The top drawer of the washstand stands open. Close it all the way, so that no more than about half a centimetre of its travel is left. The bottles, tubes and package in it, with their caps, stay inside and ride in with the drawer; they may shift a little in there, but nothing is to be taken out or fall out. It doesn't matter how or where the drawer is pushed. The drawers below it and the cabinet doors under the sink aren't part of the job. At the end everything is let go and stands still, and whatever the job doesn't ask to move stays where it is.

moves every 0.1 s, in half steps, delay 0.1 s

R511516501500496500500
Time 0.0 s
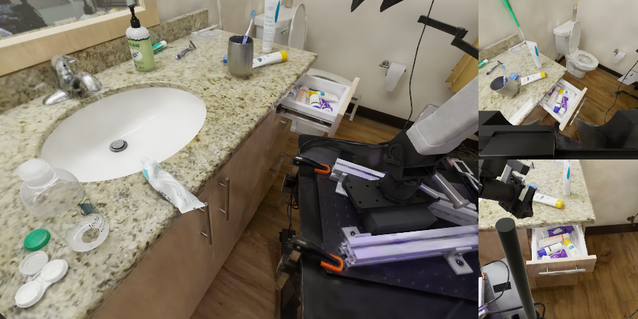C545 R575533415491565576599499512074

R522532501500490500500
R533560497497484501500
R539588491491476500500
R536602492488470501500
R532604492488466501500
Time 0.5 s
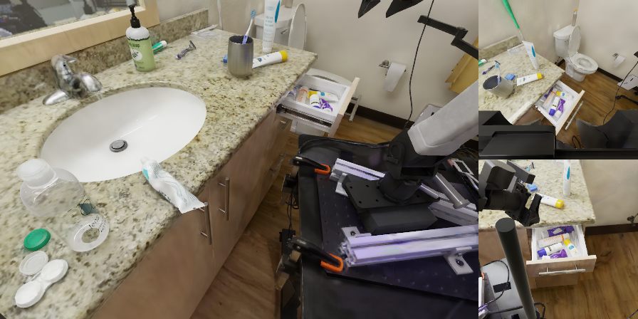C545 R582538417488562578599498516074

R526600489491464500500
R525596491493464501500
R524598493492464502500
R525602495492464502500
R522610496491464504500
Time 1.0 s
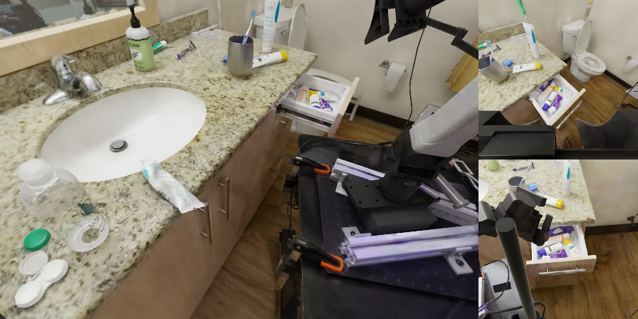C545 R592552417477563575595497532074

R522614493490464506500
R522612493491464504500
R522610493493464505500
R521610495493464505500
R521610495493464505500
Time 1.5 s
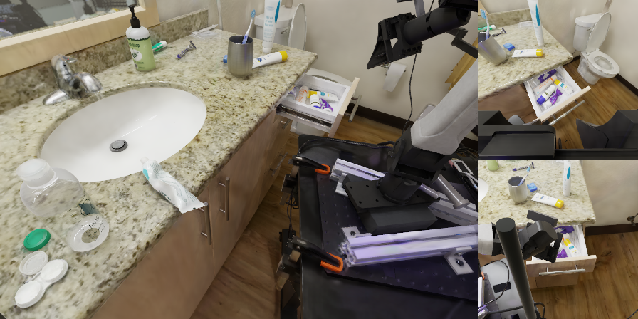C545 R600569419464564568588498548074

R519608494495464504500
R519606494497464505500
R518602496498464504500
R519598499500464504500
R520590504501466503500
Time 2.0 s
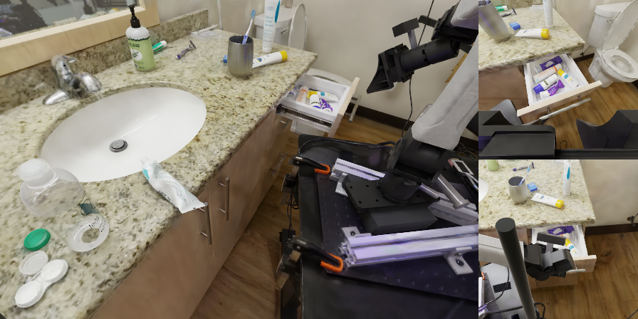C545 R607588419451566557576501565074

R526582511504466502500
R525582513504466500500
R523588512505466503500
R518588512504466502500
R514588512504464502500
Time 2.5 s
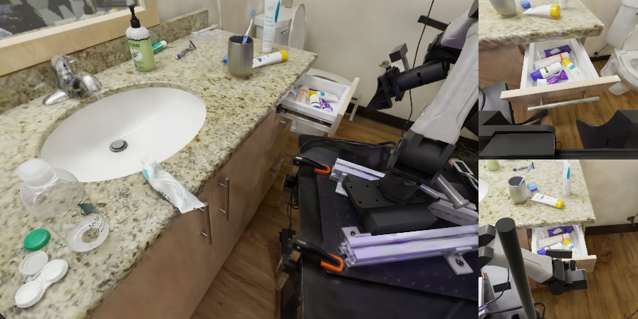C545 R612605422440566545562502579074

R500580521506474501500
R486576527506484501500
R461558527500494504500
R439540529496496507500
R421526526493498512500
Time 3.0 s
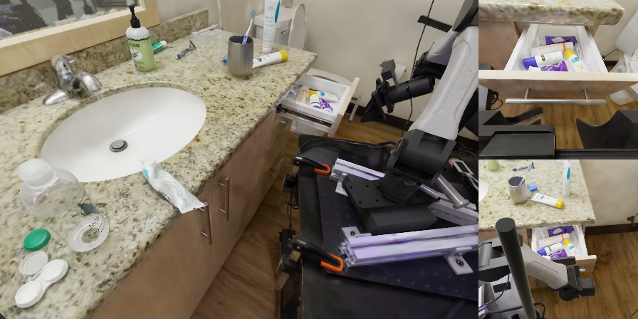C545 R614617428437566541551495586074

R415524519490502515500
R412526512487506520500
R393526514490502524500
R382522512488500527500
R378522512489498528500
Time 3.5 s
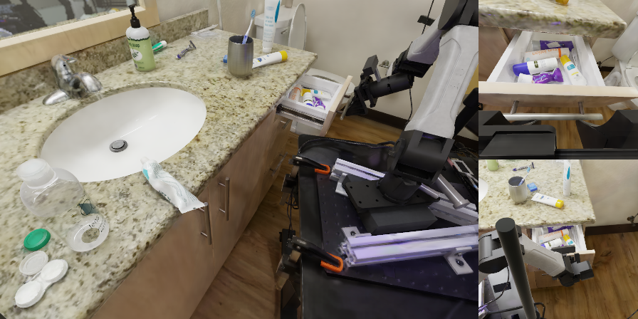C545 R603618439437563545551491585074

R381522511489498530500
R382522510489498530500
R383522508489498530500
R385522507489498530500
R385522507487496529500
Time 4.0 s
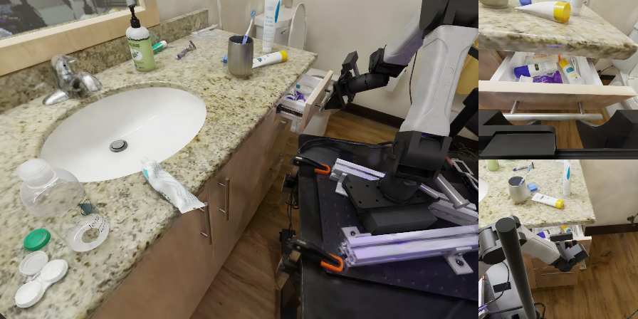C545 R586618449433556548552490585074

R388522506487496529500
R392522504486494527500
R397522502485494524500
R411522498484494521500
R421524495483494518500
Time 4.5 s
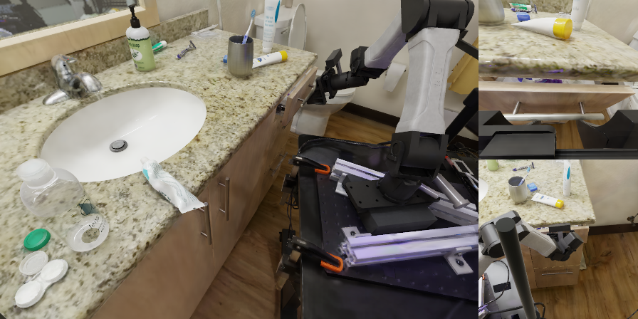C545 R571618456428549550553492584074

R431524493485494515500
R441524491486494513500
R447524490485494510500
R451524490486494509500
R452524488487494507500
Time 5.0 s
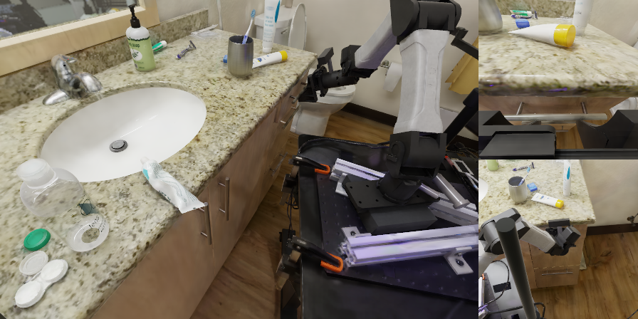C545 R564617459426546549553495585074

R454524489487496507500
R454524489489496508500
R455526487489496508500
R460526486487494507500
R464526483487494507500
